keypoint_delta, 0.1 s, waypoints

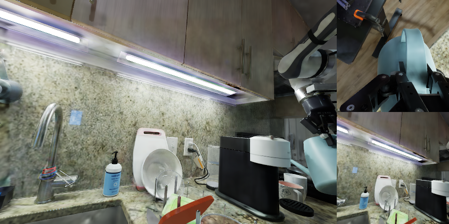R 546 -13 448, -5 92 -38, -96 6 27, 28. Camera 292, -1 -14 99, 100 -9 0

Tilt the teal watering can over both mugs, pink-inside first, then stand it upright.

R495511519462490484515485468
